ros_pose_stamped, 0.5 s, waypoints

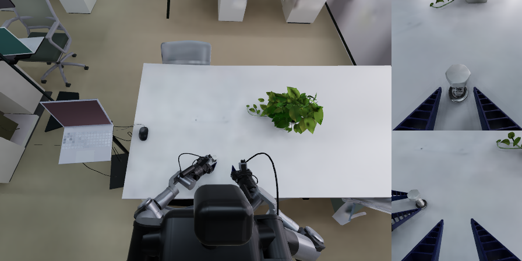R 365 -225 121, 81 13 -57, 16 -99 0, 46. L 434 -89 30, 58 -69 -43, -77 -64 0, 55. Camera 48 51 1256, 45 -2 -89, -2 -100 1
right_pose: {position: {x: 0.3652, y: -0.2253, z: 0.1206}, orientation: {x: -0.883, y: -0.071, z: -0.463, w: 0.035}}
right_gripper: {position: 0.0463}
left_pose: {position: {x: 0.4336, y: -0.0893, z: 0.0301}, orientation: {x: 0.766, y: -0.360, z: 0.482, w: 0.225}}
left_gripper: {position: 0.0548}

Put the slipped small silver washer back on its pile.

right_pose: {position: {x: 0.3654, y: -0.2251, z: 0.1207}, orientation: {x: -0.883, y: -0.071, z: -0.463, w: 0.034}}
right_gripper: {position: 0.0466}
left_pose: {position: {x: 0.4258, y: -0.0814, z: 0.0508}, orientation: {x: 0.762, y: -0.358, z: 0.489, w: 0.228}}
left_gripper: {position: 0.0560}
